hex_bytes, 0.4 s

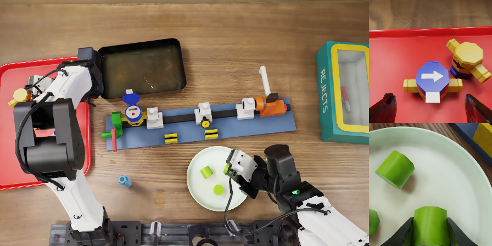R 134 881 147, -62 71 33, 47 0 88, 28. L -391 808 319, -86 50 -10, -11 0 99, 60. Camera 906, 0 95 31, 100 0 0

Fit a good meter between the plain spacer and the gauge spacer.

800800800800800800D2472D79A9D383A7EF8445D3
